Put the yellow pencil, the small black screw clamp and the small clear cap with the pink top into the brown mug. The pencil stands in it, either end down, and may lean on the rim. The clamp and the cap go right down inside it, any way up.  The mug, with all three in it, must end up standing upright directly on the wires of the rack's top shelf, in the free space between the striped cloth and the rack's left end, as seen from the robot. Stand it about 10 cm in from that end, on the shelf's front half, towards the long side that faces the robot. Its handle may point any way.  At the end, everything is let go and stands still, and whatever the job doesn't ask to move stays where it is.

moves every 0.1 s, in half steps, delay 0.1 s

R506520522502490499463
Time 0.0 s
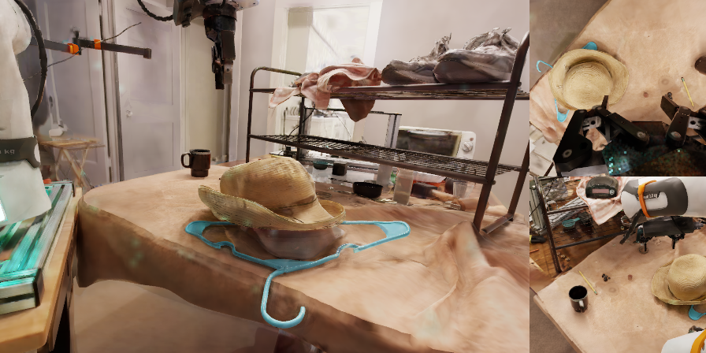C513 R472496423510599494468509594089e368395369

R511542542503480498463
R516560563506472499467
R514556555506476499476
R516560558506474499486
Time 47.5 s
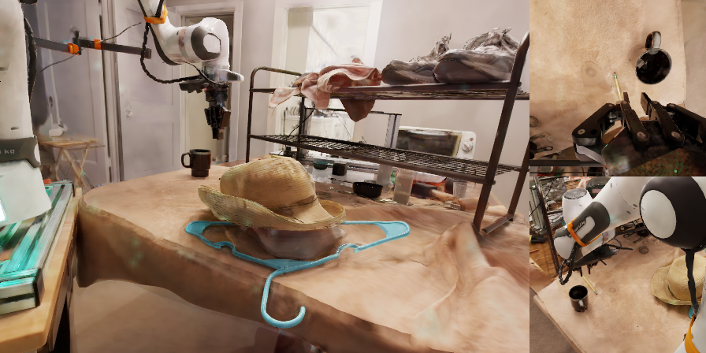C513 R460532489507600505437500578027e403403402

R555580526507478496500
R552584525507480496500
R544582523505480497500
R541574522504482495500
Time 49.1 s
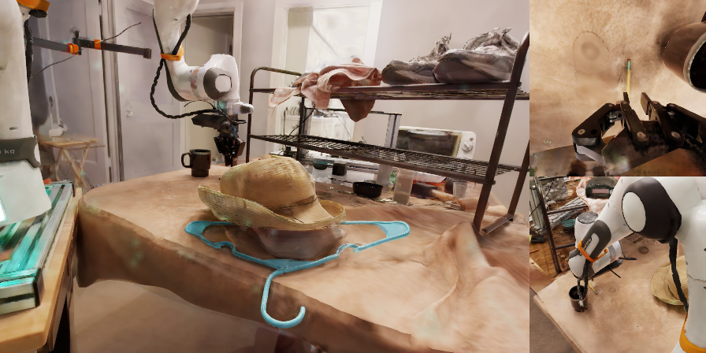C513 R471555493511599513424499566027e417414412

R518514510
R517514509
R517514509
R514514508
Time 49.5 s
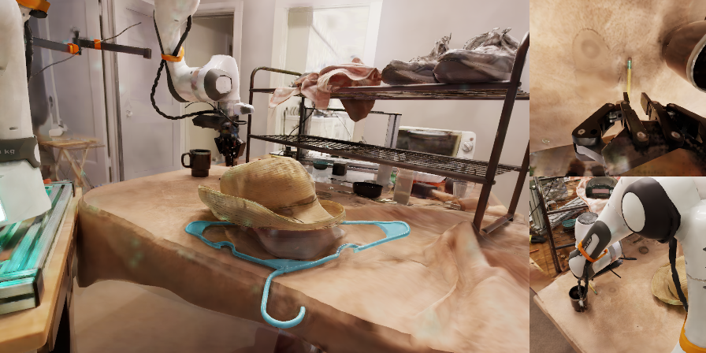C513 R472555493511598514424500565027e418415412

R510512506
R505506504
R500502504
R498496504
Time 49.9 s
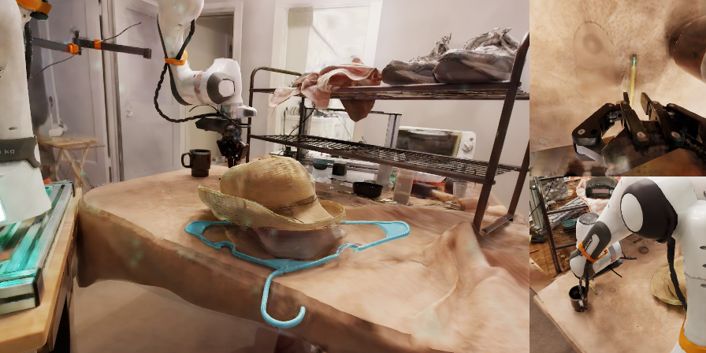C513 R474557494511598514423500564027e419416413

R497496502
R496496500
R496496498
R498498497
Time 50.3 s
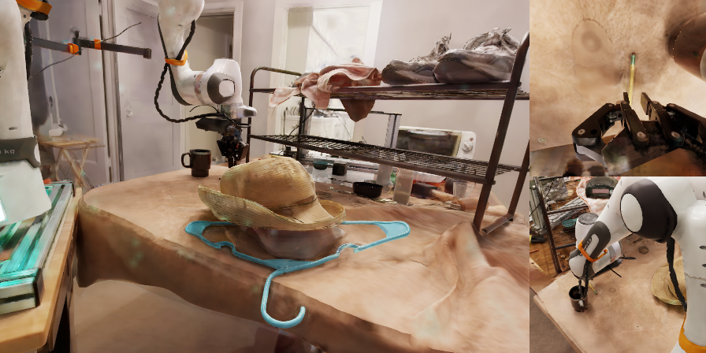C513 R474557495511598514423499564027e419417413

R497498495
R497498495
R497498495
R497498495
R495498496
R495498496
R495498496
R498498497
R498496497
R499496498
R499496498
hold
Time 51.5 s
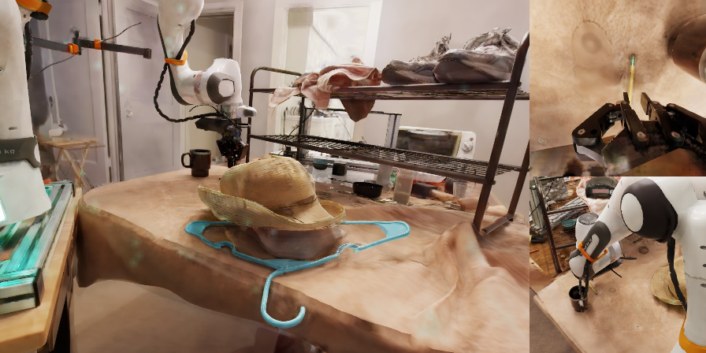C513 R473557494511598514423499564027e419416413

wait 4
R504514502
R505524504500498500500
R509532507
R510532508
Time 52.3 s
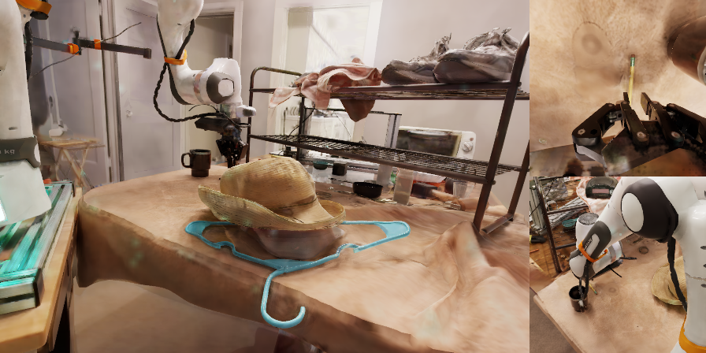C513 R473557494510598514423499564027e419416413

R513534511
R515532514
R519532517
R520528518
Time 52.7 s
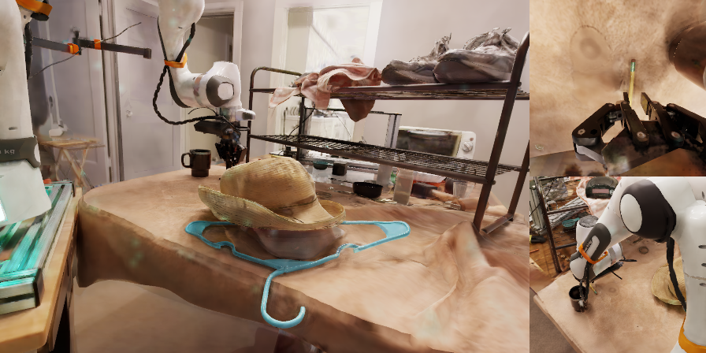C513 R472560493510599513423499563027e420417414

R520526518
R520526518
R519526517
R519526517
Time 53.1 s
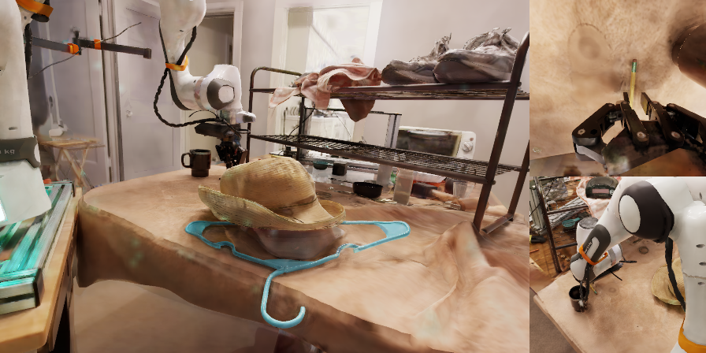C513 R472562494509599513423499563027e421419415

R517522518
R517520518
R517516518
R516514516
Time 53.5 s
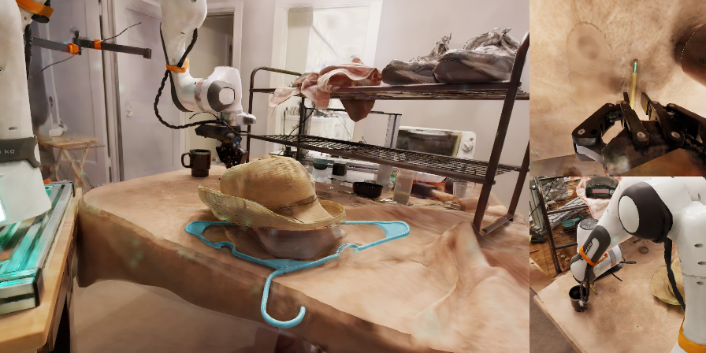C513 R473563494509599513423499563027e422420415

R516514516
R516514516
R513514513
R508512509
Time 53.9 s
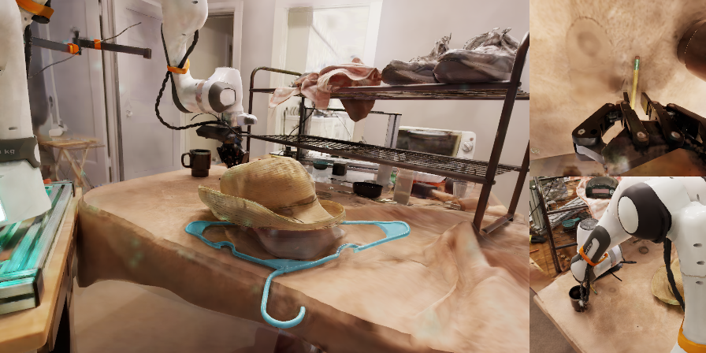C513 R474564495510598514422499563027e422420416

R504508507
R500504504
R498504501
R497504499
